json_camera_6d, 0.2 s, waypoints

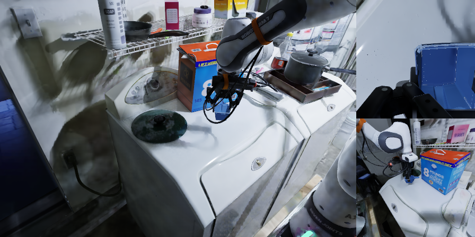R 177 -33 853, -3 83 56, -99 -9 9, 59. Camera 563, 2 -81 -58
{"arm": {"position": [0.177, -0.033, 0.853], "rotation": [-0.126, 0.556, -0.821, -0.992, -0.094, 0.089], "gripper": 0.059}}

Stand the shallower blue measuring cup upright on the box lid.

{"arm": {"position": [0.189, -0.108, 0.829], "rotation": [-0.128, 0.591, -0.797, -0.991, -0.102, 0.083], "gripper": 0.018}}
